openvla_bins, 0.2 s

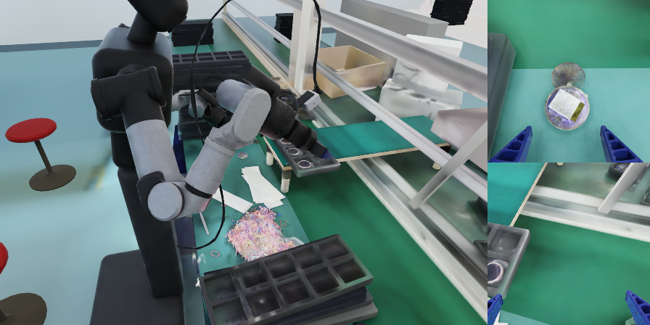R 196 -43 825, 72 24 65, 49 49 -72, 103. L -6 -123 1474, 73 45 52, 22 56 -80, 59. Camera 787, 0 -82 -58

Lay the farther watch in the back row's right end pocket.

128 128 128 128 128 128 255 137 130 132 129 130 125 146
